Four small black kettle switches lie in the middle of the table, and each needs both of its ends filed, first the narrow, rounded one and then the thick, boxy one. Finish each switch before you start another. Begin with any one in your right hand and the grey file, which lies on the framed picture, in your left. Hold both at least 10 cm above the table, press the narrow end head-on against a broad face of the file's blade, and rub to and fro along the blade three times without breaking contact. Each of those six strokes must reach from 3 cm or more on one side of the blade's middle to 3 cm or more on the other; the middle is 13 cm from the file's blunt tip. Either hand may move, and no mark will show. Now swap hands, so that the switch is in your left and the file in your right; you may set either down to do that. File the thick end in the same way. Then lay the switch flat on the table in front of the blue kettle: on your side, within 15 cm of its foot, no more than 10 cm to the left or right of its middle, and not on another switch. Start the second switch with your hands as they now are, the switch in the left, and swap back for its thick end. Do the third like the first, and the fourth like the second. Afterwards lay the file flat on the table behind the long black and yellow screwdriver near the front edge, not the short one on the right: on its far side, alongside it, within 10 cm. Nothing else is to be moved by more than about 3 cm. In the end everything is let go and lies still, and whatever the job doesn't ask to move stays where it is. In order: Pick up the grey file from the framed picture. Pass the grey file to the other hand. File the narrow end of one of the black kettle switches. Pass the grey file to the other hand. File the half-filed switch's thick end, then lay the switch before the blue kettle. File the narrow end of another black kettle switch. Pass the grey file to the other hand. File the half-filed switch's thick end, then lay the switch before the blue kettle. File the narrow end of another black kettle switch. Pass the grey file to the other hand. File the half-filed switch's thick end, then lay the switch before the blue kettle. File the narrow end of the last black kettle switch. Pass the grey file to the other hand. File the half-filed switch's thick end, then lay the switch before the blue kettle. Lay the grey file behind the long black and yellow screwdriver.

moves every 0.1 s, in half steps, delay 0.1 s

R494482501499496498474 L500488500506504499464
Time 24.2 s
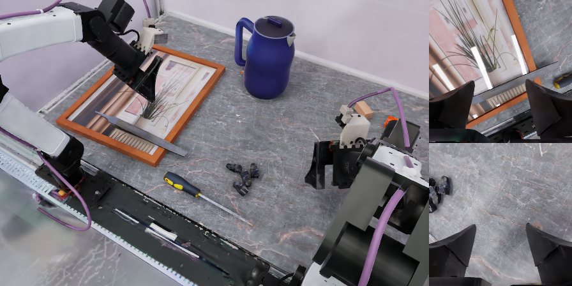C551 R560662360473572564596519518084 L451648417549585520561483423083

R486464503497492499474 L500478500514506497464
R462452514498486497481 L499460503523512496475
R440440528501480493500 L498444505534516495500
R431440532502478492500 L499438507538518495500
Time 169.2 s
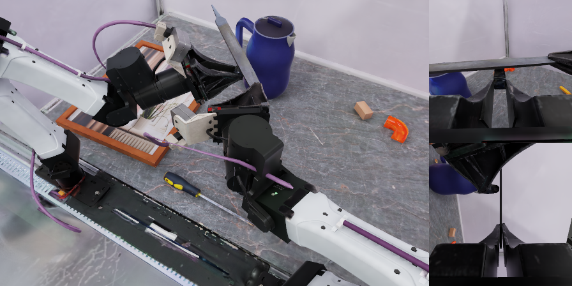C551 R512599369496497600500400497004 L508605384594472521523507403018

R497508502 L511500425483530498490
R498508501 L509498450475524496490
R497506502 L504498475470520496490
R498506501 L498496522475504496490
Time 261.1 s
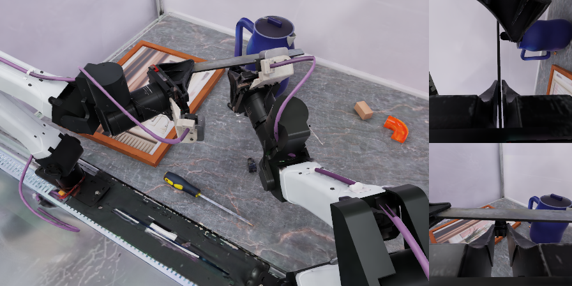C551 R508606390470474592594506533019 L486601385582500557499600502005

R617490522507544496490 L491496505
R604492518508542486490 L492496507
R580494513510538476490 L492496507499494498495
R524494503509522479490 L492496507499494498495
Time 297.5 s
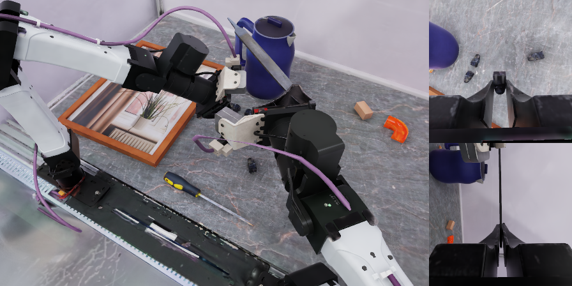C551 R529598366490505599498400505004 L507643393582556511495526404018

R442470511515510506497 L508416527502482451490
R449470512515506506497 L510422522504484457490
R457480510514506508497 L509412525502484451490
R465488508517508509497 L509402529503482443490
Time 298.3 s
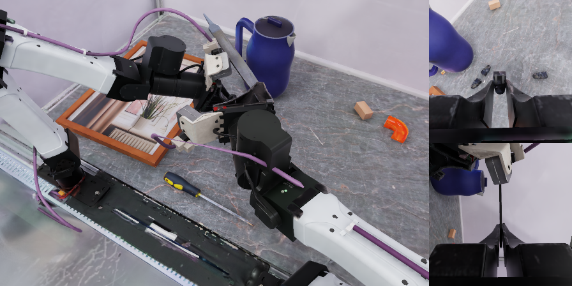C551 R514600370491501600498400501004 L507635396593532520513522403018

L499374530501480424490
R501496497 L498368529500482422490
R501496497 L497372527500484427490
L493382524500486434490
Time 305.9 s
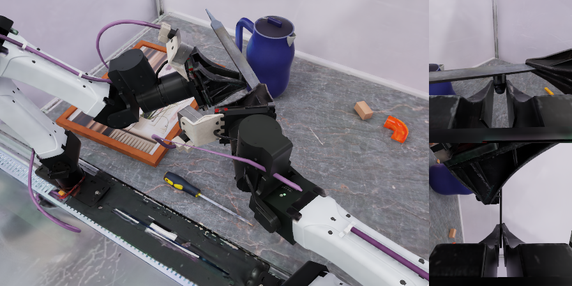C551 R515599369493499600500400499004 L510603378595472516517500401018

L489496543486498496490
L488496545494496497490
L481496570496484497490
L475494591498472497490
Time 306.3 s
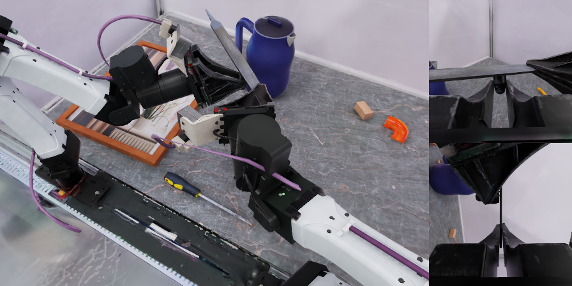C551 R514600369493499600500400499004 L510604380595472513512494401018

L476492589498472497490
L471492596498468497490
L465492602498466497490
R503498498 L467490594500466496490
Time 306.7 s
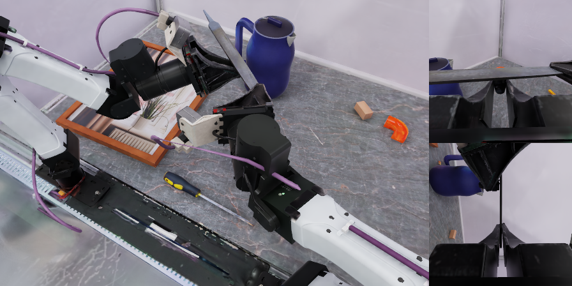C551 R514600370492499600499400499004 L508604390594473521520494402018

R503498498 L463490594506464499490
R505498497 L462492588514464501490
R505498497 L470492569523468504490
R503498498 L477492545529472507490
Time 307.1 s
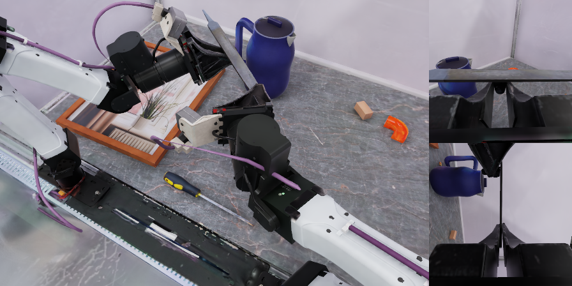C551 R513600370491499600500400499004 L505604401591472531531496405018

R503498498 L497494495524488507490
R503498498 L509494463518498504490
R503498498 L509496463513500502490
L516496438510512501490
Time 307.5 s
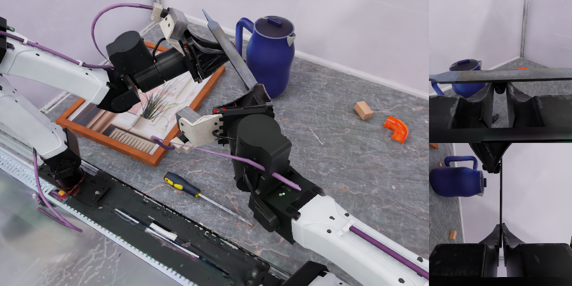C551 R514600369491499600500400499004 L505603402590471533536504407018

L519498423508520502490
L519500423508520502490
R499502503 L520500411506526503490
R497502502 L518500405507528501490
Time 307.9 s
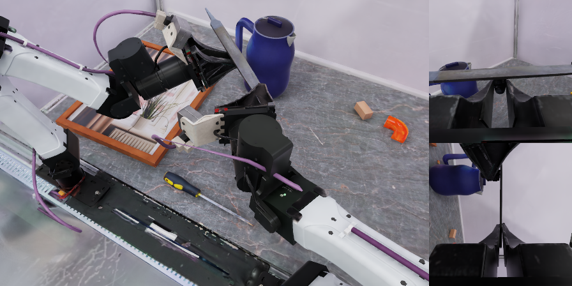C551 R514599369493499600500400499004 L507603393591471528531505405018

R497504502 L516500413507528501490
R497502502 L514498405500532500490
R497504502 L512500402493534499490
R497504502 L509498417485532497490
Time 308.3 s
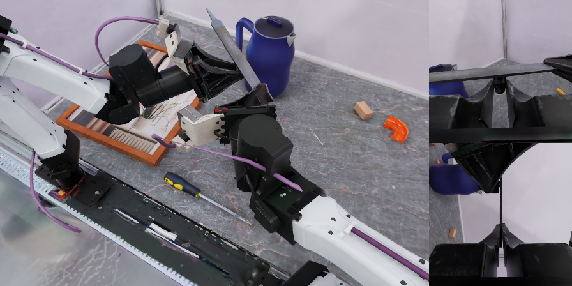C551 R515599369493499600500400499004 L509603384594471520522505403018

R497502502 L506498440475528496490
L497496495479512496490
L492496532484502495490
L492494534491498496490
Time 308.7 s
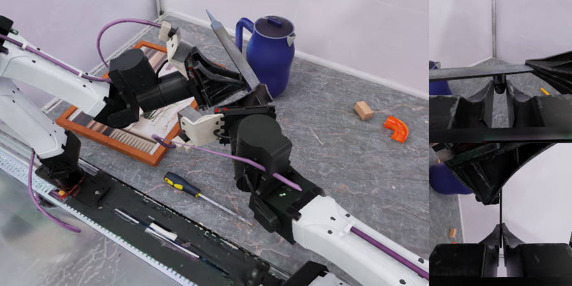C551 R515600369493499600500400499004 L510603378595472515515496401018

L485494556495490496490
L479492582497478495490
L478492588497472495490
L472492598497468495490
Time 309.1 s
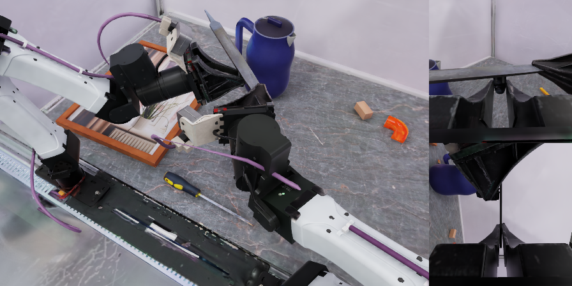C551 R514600370493499600499400499004 L510604383595472516514494401018

L468492600498466497490
R503500498 L468492595498466497490
R505500497 L464492600503464498490
R505498497 L460492597509462500490
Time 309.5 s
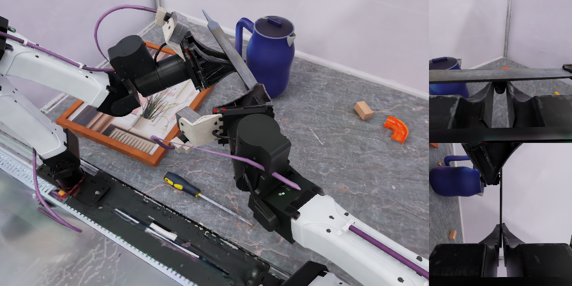C551 R513600370491499600499400499004 L507604394593472525524494403018

R505498497 L464492584520464503490
R505498497 L470492562529468507490
R503498498 L491492509527484508490
R503498498 L506494474522496506490
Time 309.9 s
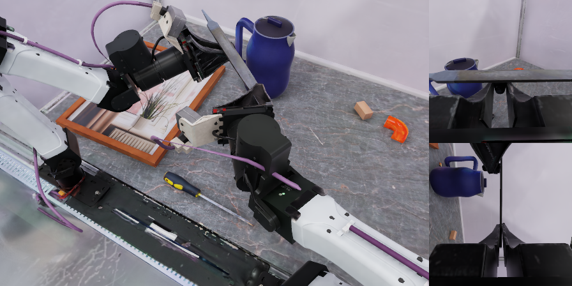C551 R513600370491499600500400499004 L504603402590472532534500406018

L515496444515506503490
L523496421510514501490
L520498425508518502490
L519500419508522502490
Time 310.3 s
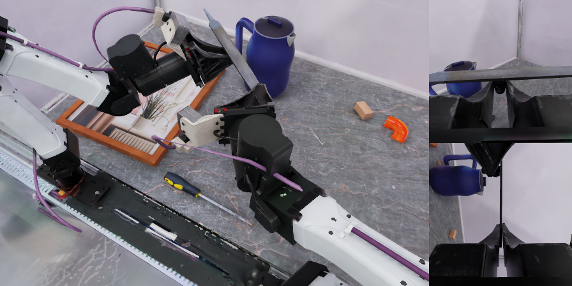C551 R514599369492499600500400499004 L506603397591471530533505406018

R497502502 L518500412507524501490
R495504503 L517498415507524501490
R495504503 L516500404503530501490
R495504503 L514500401497532499490
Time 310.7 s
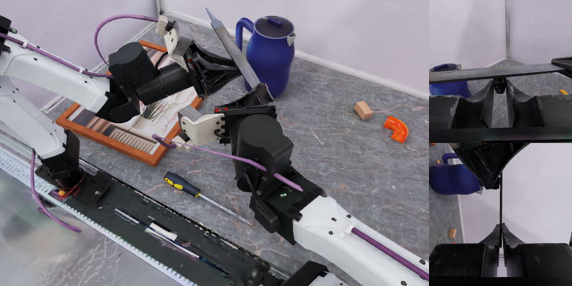C551 R515599369493498600500400498004 L509603387593471523525505403018

R497504502 L511500416498528501490
R497504502 L507500430487528498490
R497504502 L504498450477526496490
R497502502 L498498488479516496490
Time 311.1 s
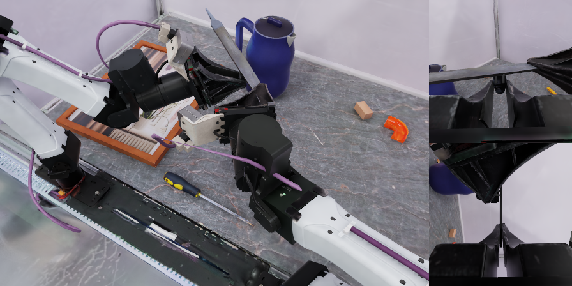C551 R515599369493499600500400499004 L510603379594471516518502402018

R497502502 L495498519482506496490
L489496550489494497490
L483496573494486497490
L481494577496480497490
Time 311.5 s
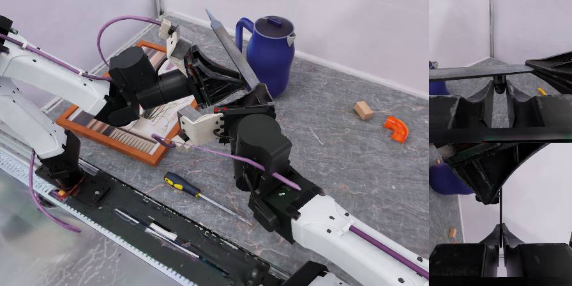C551 R514600370493499600500400499004 L510604380595472514513494401018

L476492589498474497490
L475492583498472497490
R503498498 L473492584500472496490
R505498497 L475490571500474496490
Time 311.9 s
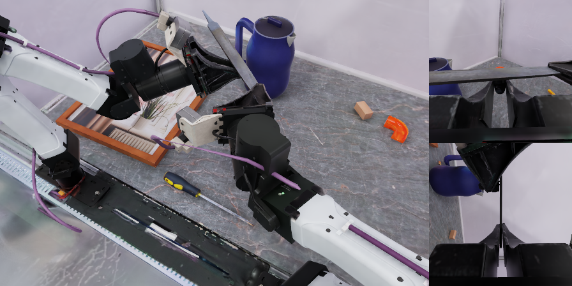C551 R514600370492499600499400499004 L508604389594473520520494402018

R505498497 L476492564503474496490
R505498497 L477492558505474497490
R505498497 L476492557506474499490
R505500497 L476494557507474501490
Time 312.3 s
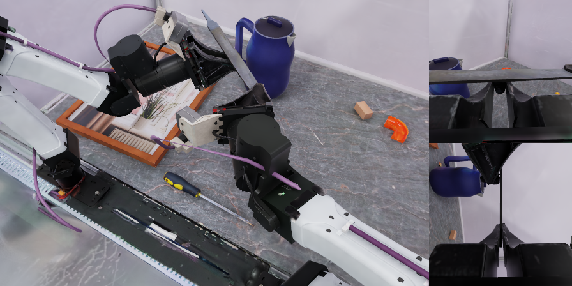C551 R513600370491499600500400499004 L507603395593472525525494403018

R503500498 L477496554507476501490
L478496551509476500490
L479494548509478500490
L480496546510478501490
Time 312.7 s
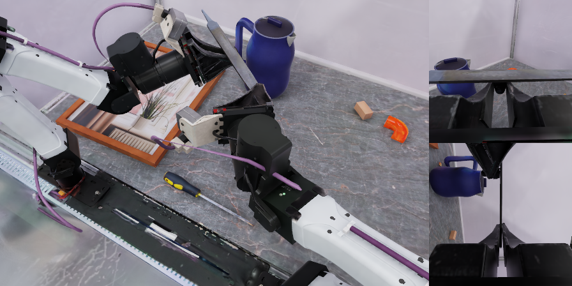C551 R514600369491499600500400499004 L506603398591472529529496404018

L480498543508478502490
L482498537507480501490
L484500534505482502490
L484500534503484501490
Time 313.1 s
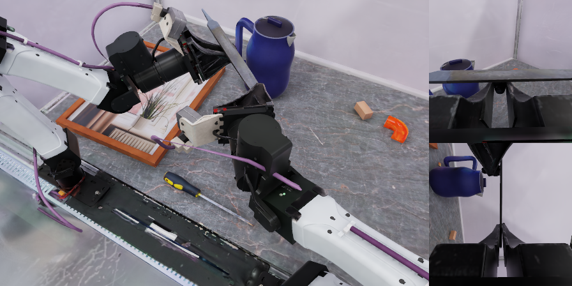C551 R514600369491499600500400499004 L505603400591471530531499405018

L483500532503484501490
L483500532503484501490
L487500526503486501490
L490500515503490501490
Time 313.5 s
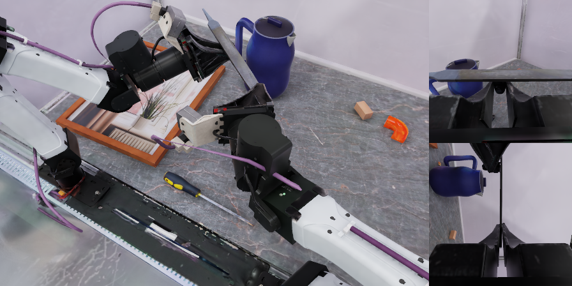C551 R514600369492499600500400499004 L504603403590471533535500406018

L493500508500494500490
L496500505
hold
hold
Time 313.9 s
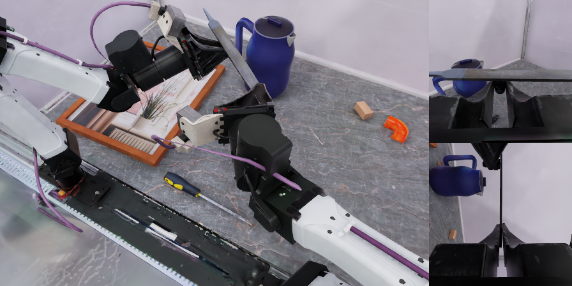C551 R514600369492499600500400499004 L504603404589471536538501407018

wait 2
R500482500 L499524498498500505490
R500462500 L499546498495500512490
R502446499 L499576498494500522490
R504428500 L501600497493502529490
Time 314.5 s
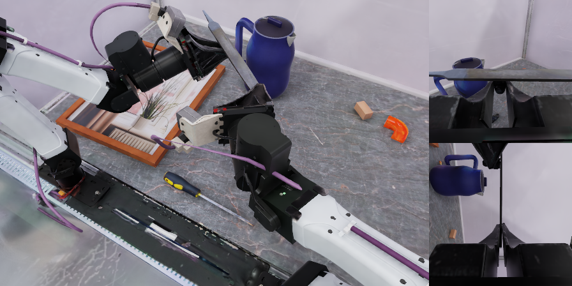C551 R514600369492501600498400501004 L503604405588472538539500408018

R506422499506500503497 L504602495492504532490
R534422491511504508497 L509608491495508544490
R562420484517506511497 L516614487499510556490
R564422483519506514497 L516610484497512557490
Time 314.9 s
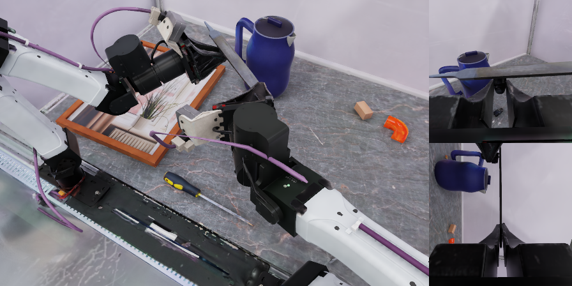C551 R515599369493509599493401508004 L501609407588477541543502410018

R573416480522506515497 L518604483498514558490
R566418479525502516497 L521600484498516558490
R571420479524500514497 L522600486497516561490
R553420484526498513497 L519598480495518553490
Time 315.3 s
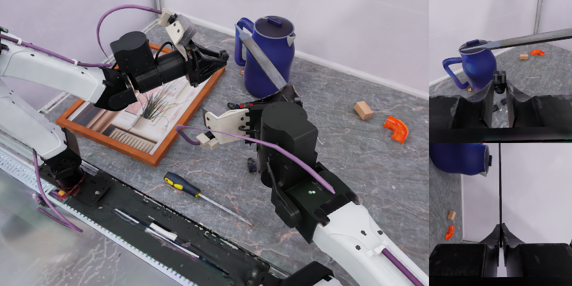C551 R529598366502510599494401511004 L501614409590489543544512411018

R549420482527496512497 L517600477494520556490
R549422485526494511497 L514604476493522557490
R558420481526492511497 L517602477494522560490
R548418483528494510497 L515594473492522552490
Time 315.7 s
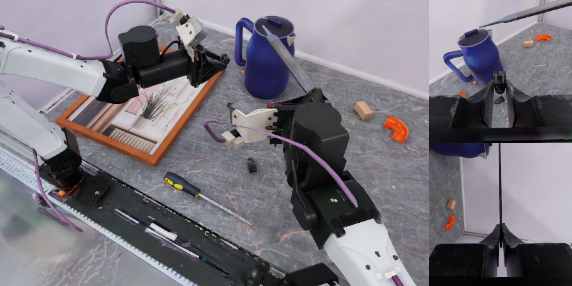C551 R541598364509512599496401512004 L502617411590501543542520411018

R540412482532492508496 L514602472491524553490
R535408485532488505497 L512612473488526557490
R549402485534488504497 L513616474488526561490
R540398485535490501497 L514612472487524555490
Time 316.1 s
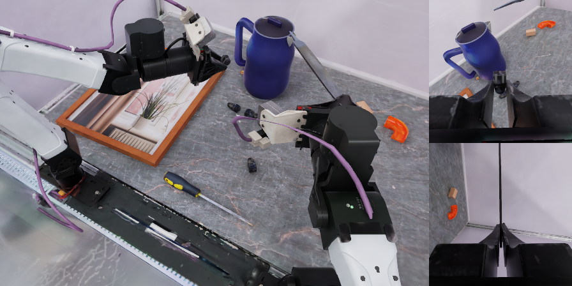C551 R554599361515515598500401515004 L503620412590512542537528411018

R532392484536488498497 L512616468486526558490
R527386487537484496497 L508620468486528561490
R532382487537484493497 L509618470484528562490
R528378489538488490497 L506624474483532569490
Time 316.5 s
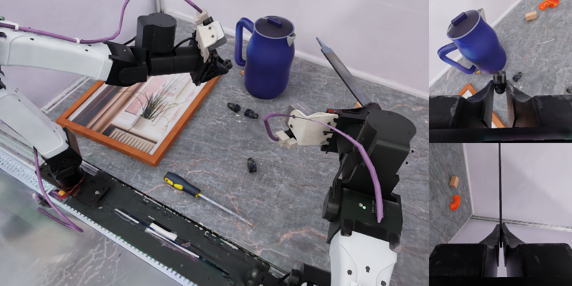C551 R566601357521516596506401515004 L504624414588525540530534411018

R503376498538482486497 L502632471482534574490
R479376507537476484497 L500638470479538578490
R473376508538478481497 L493642467478540581490
R475372505537482480497 L489646463474542581490
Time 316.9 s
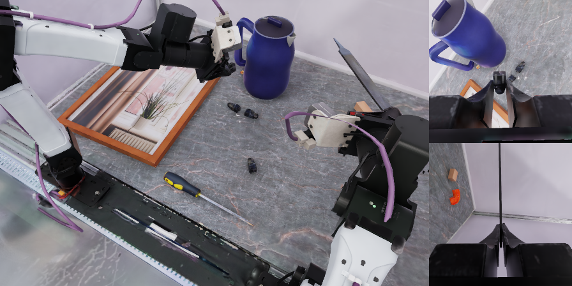C551 R572601356522517596510402515004 L506630417583544535516541410018

R480374504537486480497 L485644460471544580490
R480372502538488479497 L480642456468546579490
R482374501537488480497 L477640454466546578490
R485382502535490481497 L470638450460546577490
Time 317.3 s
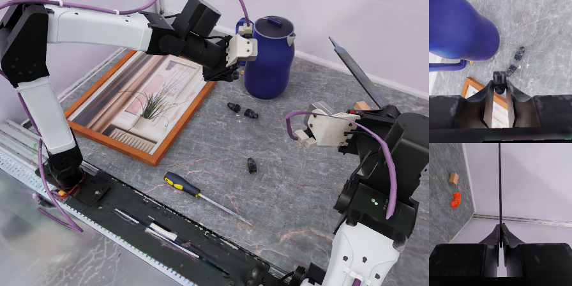C551 R571599356519515597510401514004 L509639421572565526495541409018

R487402501531492481497 L467634445457546574490
R492430502524494485497 L462616439459538562490
R497460502515498490497 L458610432458536556490
R500476500510500494497 L455600427457534551490
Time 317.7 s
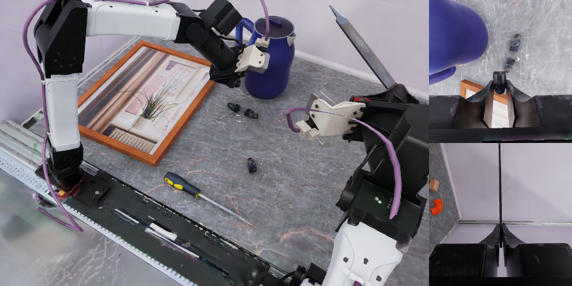C551 R569588357515503599504400503004 L510648424557581514475534409018

R503486498507502496497 L462592432457532547490
R503494498 L463588434458528544490
R503502498 L459588429457524542490
R504508500 L460582428456524540490
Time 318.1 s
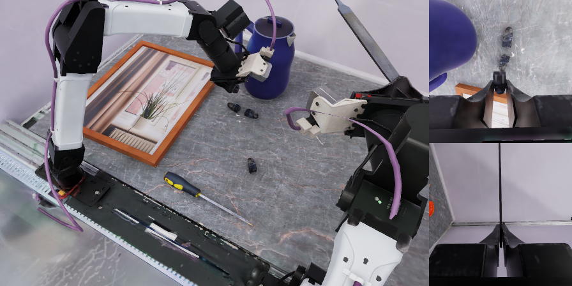C551 R569584357514498599501400498004 L509653424548588506463526411018

R504510500 L462578427457522538490
R504512500 L462578427455522539490
R504512500 L459572427458518535490
R504512500 L459566427460516531490
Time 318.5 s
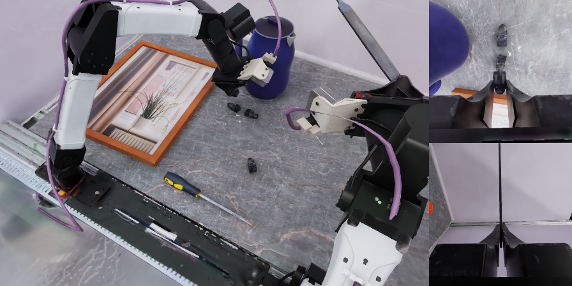C551 R569584357514498599501400498004 L509657424541591500456520412018

R503512501 L458560425461512529490
R501512502 L462554427462510526490
R501512502 L466552430463510525490
R501512502 L466554430463510525490
